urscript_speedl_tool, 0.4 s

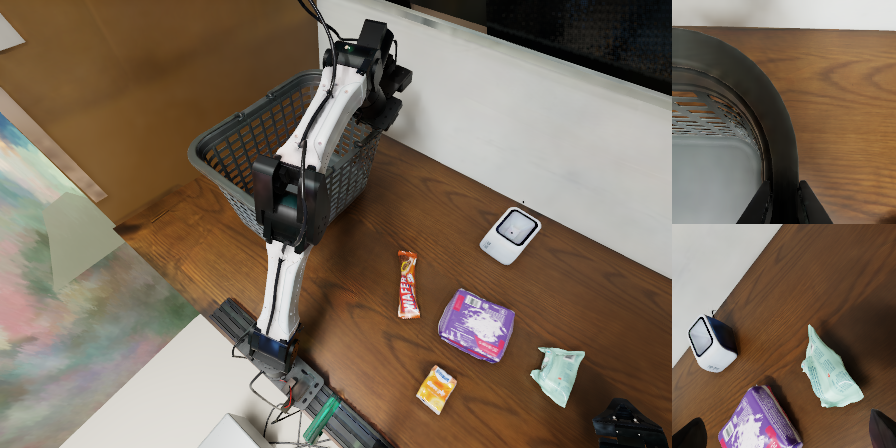R 415 544 16, 54 51 67, 33 61 -72, 75. L 106 470 598, 38 81 45, 77 0 -64, 13. Camera 755, 0 83 56, 100 0 0

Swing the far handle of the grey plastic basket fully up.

speedl(in_tool([0.000, 0.000, 0.000, 0.00, 0.00, 0.00]), a=5) # right
rq_move(59) # right
speedl(in_tool([0.017, 0.005, -0.044, 0.01, 0.54, 0.01]), a=5) # left
rq_move(238) # left
